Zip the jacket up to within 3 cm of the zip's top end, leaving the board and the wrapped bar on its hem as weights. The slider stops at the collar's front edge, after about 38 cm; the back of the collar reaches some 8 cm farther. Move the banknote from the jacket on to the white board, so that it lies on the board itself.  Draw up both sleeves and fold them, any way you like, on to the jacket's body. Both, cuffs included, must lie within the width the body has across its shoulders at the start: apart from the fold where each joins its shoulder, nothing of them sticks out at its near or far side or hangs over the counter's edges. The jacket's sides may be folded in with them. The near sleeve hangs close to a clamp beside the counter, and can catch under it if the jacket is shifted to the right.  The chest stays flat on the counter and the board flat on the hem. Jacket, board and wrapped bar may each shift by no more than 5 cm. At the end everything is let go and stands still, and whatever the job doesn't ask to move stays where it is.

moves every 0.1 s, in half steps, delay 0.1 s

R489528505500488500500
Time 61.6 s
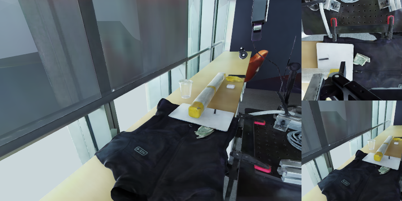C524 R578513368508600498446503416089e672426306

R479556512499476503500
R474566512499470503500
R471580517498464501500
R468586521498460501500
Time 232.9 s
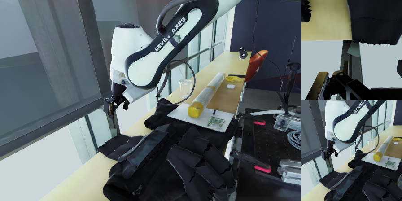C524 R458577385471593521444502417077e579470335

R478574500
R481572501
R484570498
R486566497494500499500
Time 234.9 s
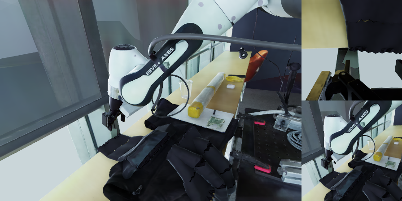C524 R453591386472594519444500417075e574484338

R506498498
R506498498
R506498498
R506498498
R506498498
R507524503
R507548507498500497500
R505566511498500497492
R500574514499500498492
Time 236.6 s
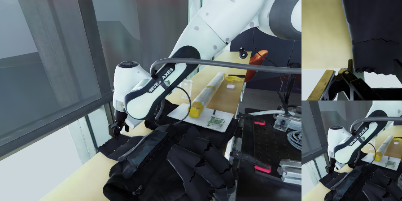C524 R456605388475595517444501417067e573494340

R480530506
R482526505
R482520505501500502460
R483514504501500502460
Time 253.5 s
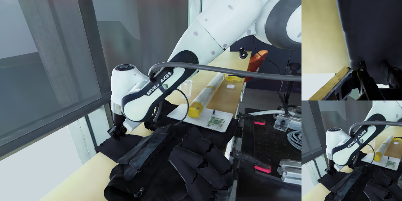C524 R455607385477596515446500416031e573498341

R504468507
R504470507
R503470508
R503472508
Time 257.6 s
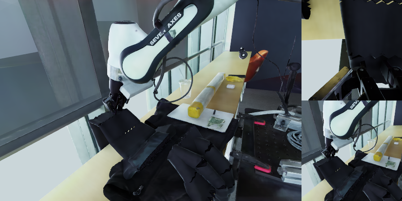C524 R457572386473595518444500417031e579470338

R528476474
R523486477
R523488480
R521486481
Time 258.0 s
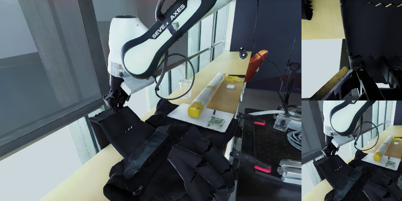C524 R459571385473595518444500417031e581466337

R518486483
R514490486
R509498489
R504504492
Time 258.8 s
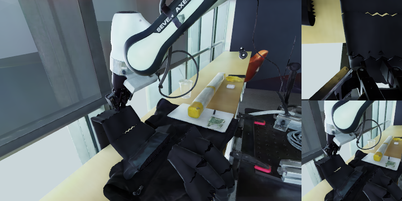C524 R462569382475595517445500417031e582463336

R492502503
R492502503
R492502503
R492502503
R492502503
R506490494
R516480484
R529470476
R544460466
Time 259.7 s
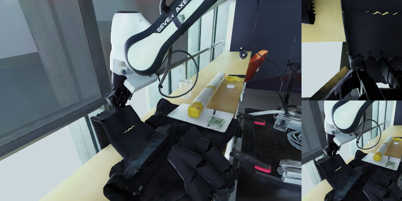C524 R462568382474595517445500416031e583462336

R554454459
R563454454
R566458451500502500490
R569462449
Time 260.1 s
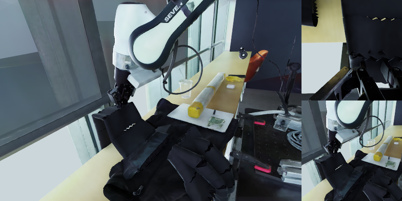C524 R466564379473595518446501416031e586456334

R571468448
R573472447
R574474446499504503490
R576476447
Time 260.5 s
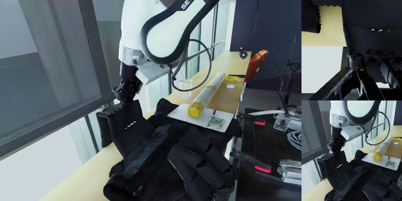C524 R473560374473594518447501415031e592448331

R576480447
R576484447498506501490
R572488450498506501490
R569492452498506501490
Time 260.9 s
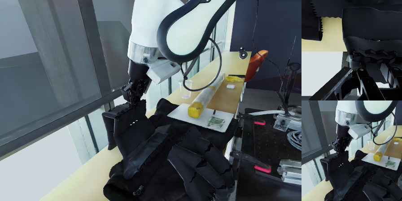C524 R481558368472594519447501415031e598443328

R565494457498506501490
R558496461497506499490
R552496466497506499490
R541494475498506501490
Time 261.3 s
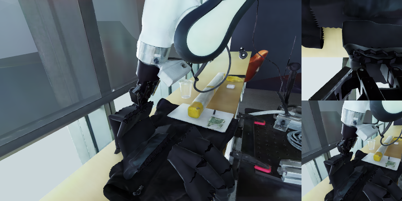C524 R487559364472594519447502415031e602439326

R534494480498506501490
R533496481497506502490
R533498481498506501490
R533498478498506501490
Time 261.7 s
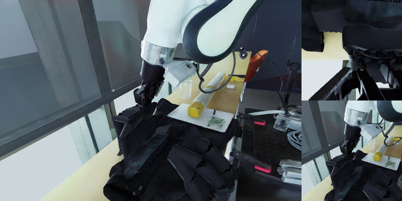C524 R490559362472594519447501415031e604438325

R533498478497506499490
R532498479497506499490
R527498482497506499490
R522496486497506499490
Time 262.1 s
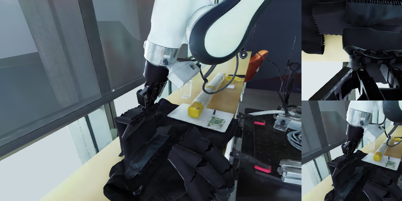C524 R491559361472594519448501415031e605437325

R518496488498508501490
R517496489498508501490
R515496490498506501490
R510496493496506501490
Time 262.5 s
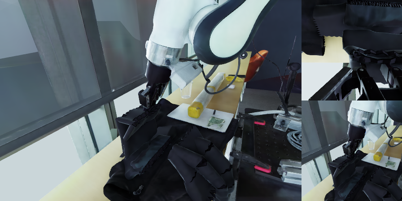C524 R493559360472594519447502415031e606436325

R505496497497506502490
hold
hold
R496500501
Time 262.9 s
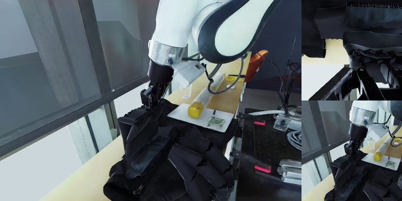C524 R494559359472594519446501416031e607435325

R496500501
R496500501
R496500501
R496500501
R496500501
R496500501
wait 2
R506504494
R514506488
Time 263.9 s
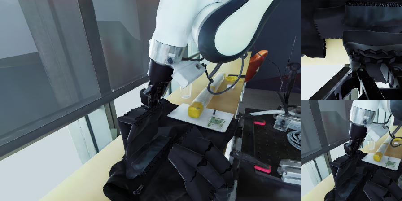C524 R494558359472594519444500417031e607435325

R522510483
R531512477
R534512475
R537510476
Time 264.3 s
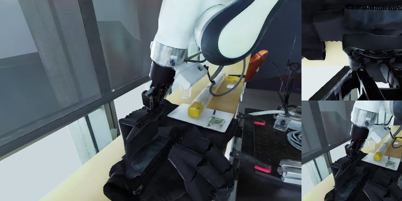C524 R496560358472594518444499417031e608435324

R537510476
R533510478
R530512480
R527512482
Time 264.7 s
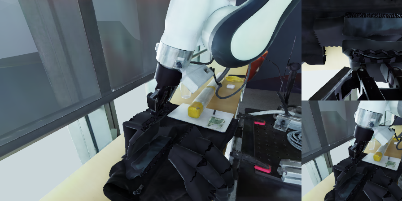C524 R500561355471594518444498417030e609434324

R525512483
R525514483
R523512487
R518510491
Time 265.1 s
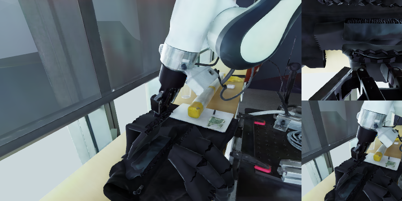C524 R502562353471594518444498417030e610433323

R513508494
R509506496503496498490
R506506498503496498490
R506504498503496498490
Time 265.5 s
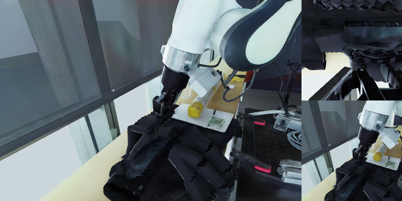C524 R503563353471594518444498417030e611433323

R504504499
R503502501
hold
hold
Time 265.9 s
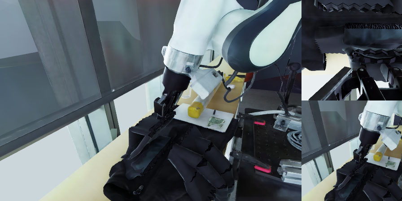C524 R503563352472594518444499417030e611433323

R501498504
R501498504
R501498504
hold
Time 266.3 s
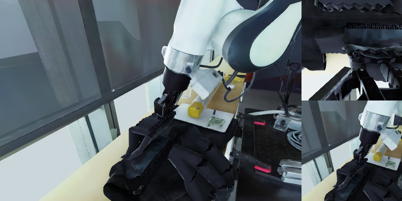C524 R504563352472594518444500417030e611433323

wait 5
R506504498
R510510493
R517516489
R522520486499500498490
R526524485
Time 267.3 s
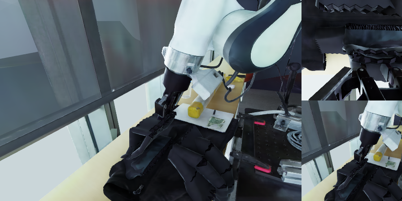C524 R504564352472594518445500416031e611433323

R526524485
R524524486
R521524488
R521524488
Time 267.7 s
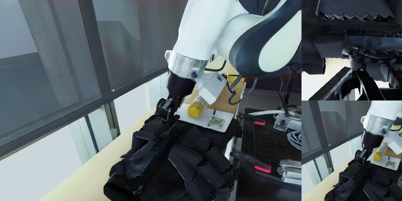C524 R507566350472594518447501415031e611433322

R521526488499504498490
R523528487
R524530489498506497490
R522528490498506497490
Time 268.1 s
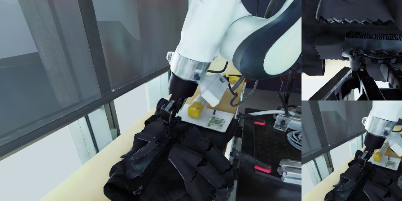C524 R508567349472594518447501415030e611433322

R521528491498506497490
R519526492499506498490
R517524493499506498490
R516524494499506498490
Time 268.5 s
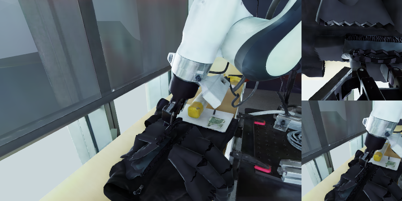C524 R508568349472594518447501415030e611433322

R516522494497506499490
R512520497497506499490
R509518499497506499490
R507514500499506498490
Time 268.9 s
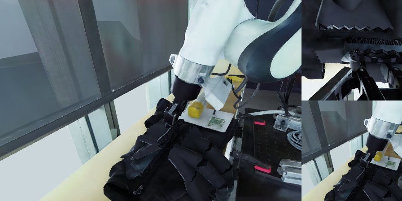C524 R510569348472594518447500415030e611433322

R504512502
R504510502
R502508503
R502508503
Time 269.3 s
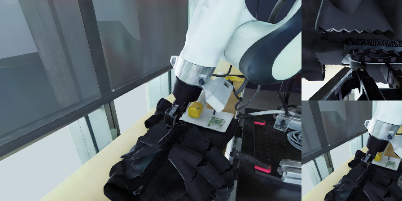C524 R510570348473595518446500416031e610433322

R502506503
R501506504
R502506506
R502506506
R502506506
R502506506
R502506506
R502506506
R502506506499502498524
R502506506499502498524
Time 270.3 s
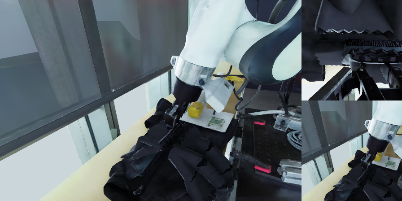C524 R510570348473595518446500416031e610433321

R502506506499502498524
R497502507500502500517
R488488503499500503507
R482480498
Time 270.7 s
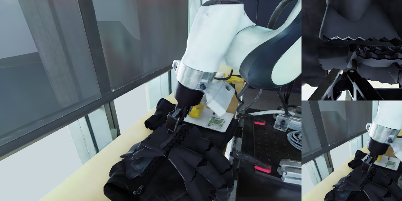C524 R513573349475595518444501417055e609434322

R482478498
R485480496
R488484493
R494490492
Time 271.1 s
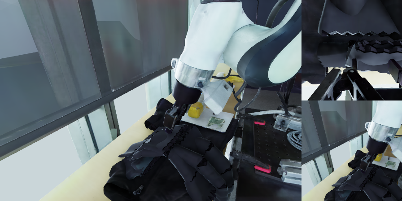C524 R511572349474595518444500417055e609434322

R499496491
R502500492
R509482489
R514464488
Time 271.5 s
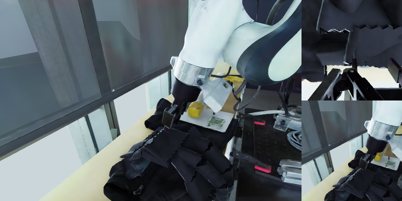C524 R510570348473595518444500417055e611433322

R521446488
R529436486
R540440473498498494500
R548446463498498489500
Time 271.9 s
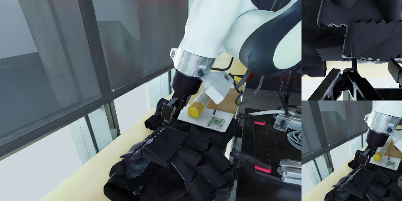C524 R510562347472595517444499417055e616430322

R559466444492498481500
R564480426486498476500
R553492436488498479500
R554504433486498478500
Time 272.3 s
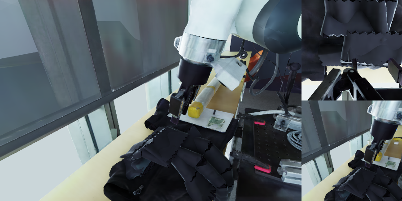C524 R516558338481597512445500417055e623427322

R558514432485500474500
R559532434487500477500
R556544439491500482500
R549556451495500489500
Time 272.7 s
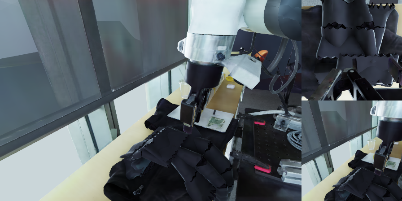C524 R522559330490599506445499416055e625426321

R545564463496500491500
R536564474498502494500
R519550485
R512544489
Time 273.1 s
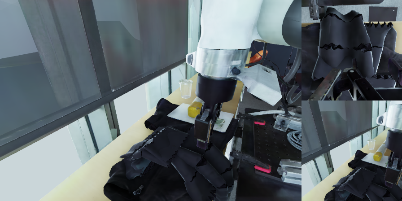C524 R530567323495600504446500416055e623427319

R509540489499502498500
R509538489
R508536490
R506534491
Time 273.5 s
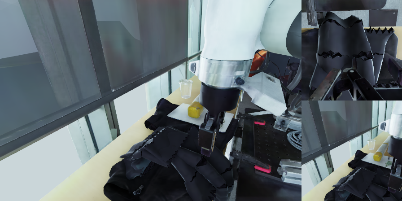C524 R531570322496600503446500416055e622427319

R507532493
R506532491
R506532491
R506528494
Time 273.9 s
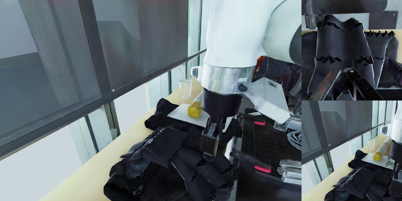C524 R532573321496600503446500416055e620428318

R502522496
R501518497
R499514498
R499514498
